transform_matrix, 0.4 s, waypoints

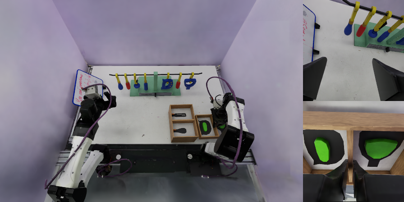R 168 -385 96, 5 4 -100, 5 -100 -4, 8. L 279 267 254, 96 -8 -26, 0 -96 28, 88. Camera -165 7 950, 52 1 -86, 0 -100 -1
right matrix: 0.997 0.049 0.052 0.168 0.047 -0.998 0.043 -0.385 0.054 -0.041 -0.998 0.096; gripper: 0.008
left matrix: 0.274 0.000 0.962 0.279 0.271 -0.959 -0.077 0.267 0.923 0.282 -0.263 0.254; gripper: 0.088

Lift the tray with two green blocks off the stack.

right matrix: 0.997 0.021 0.075 0.176 0.021 -1.000 0.007 -0.393 0.075 -0.005 -0.997 0.057; gripper: 0.000
left matrix: 0.273 0.000 0.962 0.279 0.271 -0.959 -0.077 0.267 0.923 0.282 -0.262 0.254
